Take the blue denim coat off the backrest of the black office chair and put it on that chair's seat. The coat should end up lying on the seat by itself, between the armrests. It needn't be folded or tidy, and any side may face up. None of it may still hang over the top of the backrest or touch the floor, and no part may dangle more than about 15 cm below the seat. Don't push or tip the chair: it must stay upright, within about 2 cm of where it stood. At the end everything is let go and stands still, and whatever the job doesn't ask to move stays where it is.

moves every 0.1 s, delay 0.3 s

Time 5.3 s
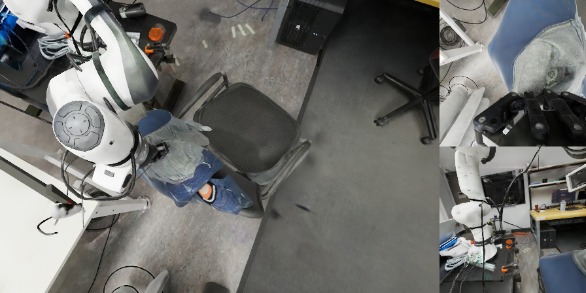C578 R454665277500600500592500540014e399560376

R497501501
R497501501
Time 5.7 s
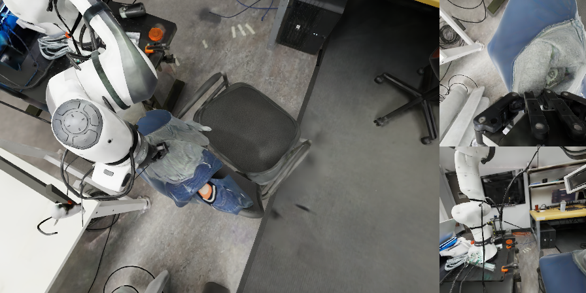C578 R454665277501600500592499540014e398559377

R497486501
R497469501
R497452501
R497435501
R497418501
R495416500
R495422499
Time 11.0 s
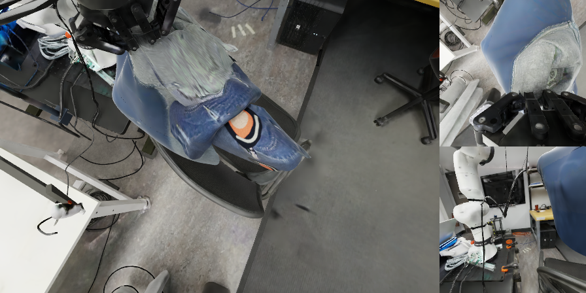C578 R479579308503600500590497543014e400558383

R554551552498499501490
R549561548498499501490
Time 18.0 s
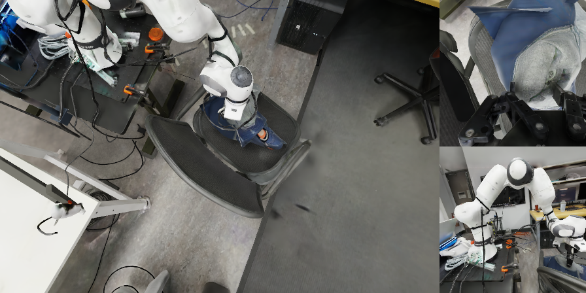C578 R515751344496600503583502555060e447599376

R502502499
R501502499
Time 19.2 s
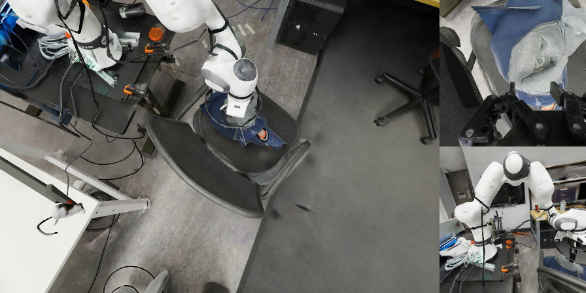C578 R518737342498600501584501554060e443591378

R489484504
R490495503
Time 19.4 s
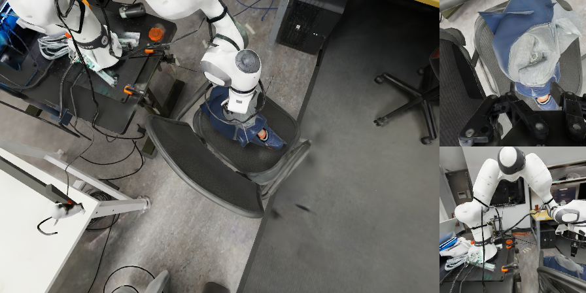C578 R519726342498600502584500554060e439585380

R491498502
R493498501
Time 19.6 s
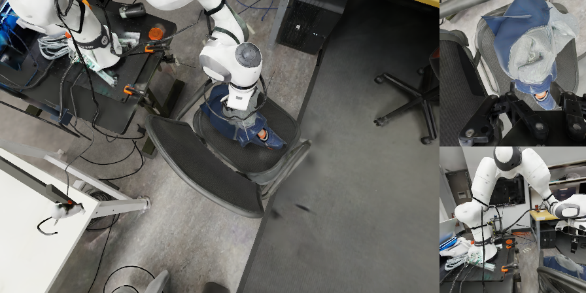C578 R519721343499600502584500554060e437581381

R495496500
R496496500
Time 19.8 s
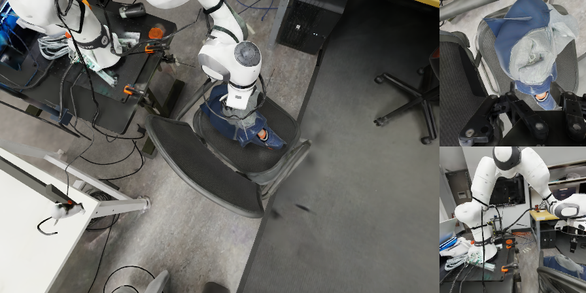C578 R518721343498600502584500554060e436581381

R497496500
R498496500
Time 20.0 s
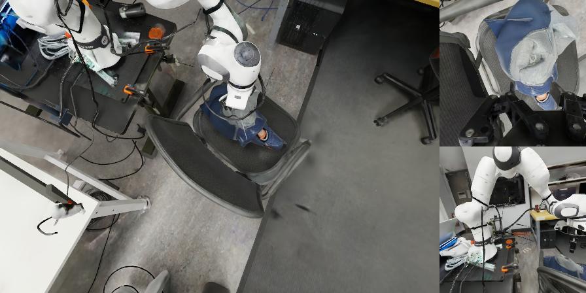C578 R517721343498600502584501554060e436581381

R498498500
hold
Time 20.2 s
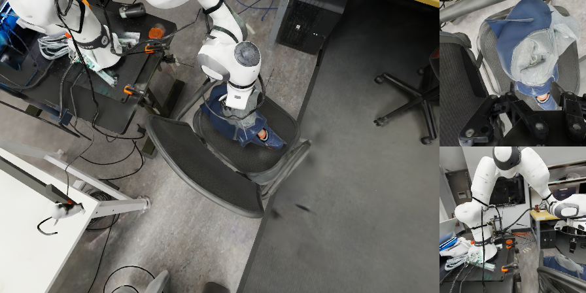C578 R517721343497600502584501554060e436580381

hold
hold
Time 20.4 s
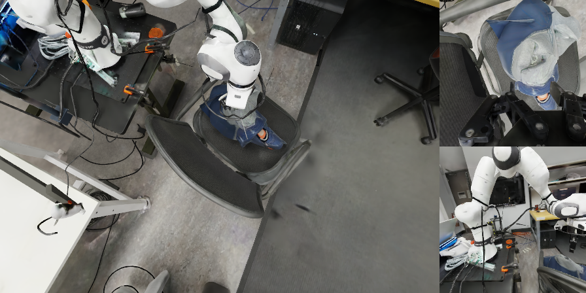C578 R516720343497600502584502554060e436580381

hold
hold
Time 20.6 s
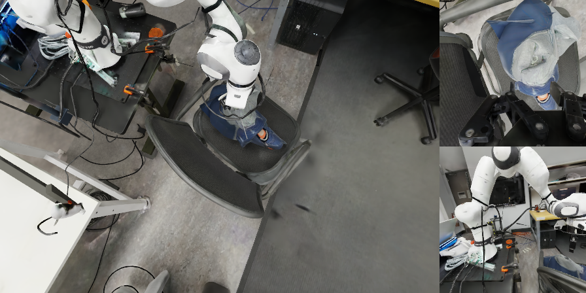C578 R516720343497600502584502554060e435580381

hold
hold
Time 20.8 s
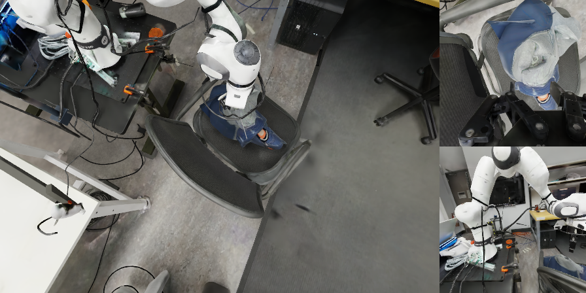C578 R516720344496600502584502554060e435580381

hold
hold
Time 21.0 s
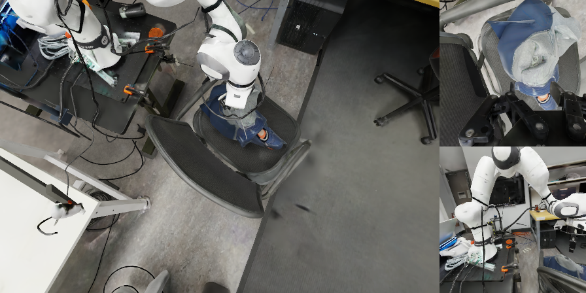C578 R516720344496600502584502554060e435580381

hold
hold
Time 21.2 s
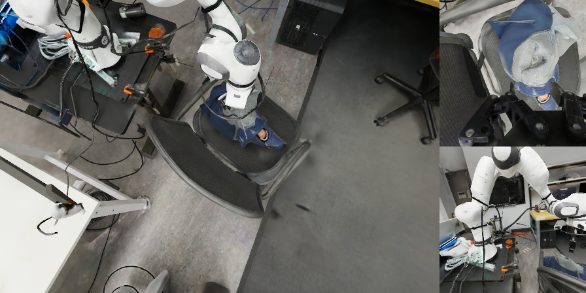C578 R516720344496600502584502554060e435580381

hold
hold
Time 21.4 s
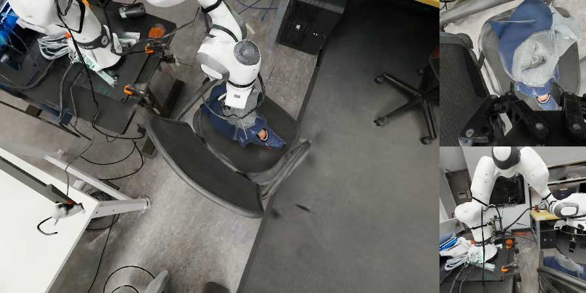C578 R516720344496600502584502554060e435580381

hold
hold
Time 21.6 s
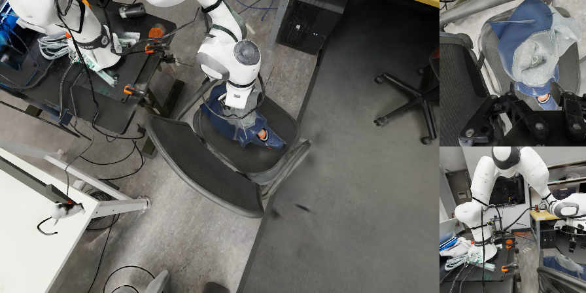C578 R516720344496600502584502554060e435580381

hold
hold
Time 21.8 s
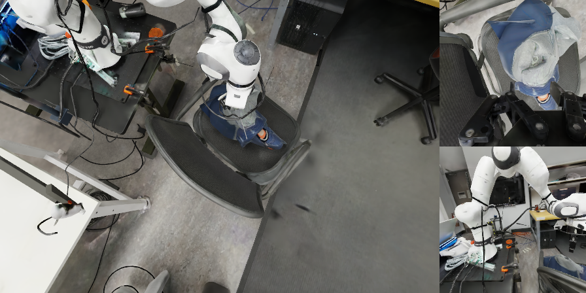C578 R516720344496600502584502554060e435580381

done
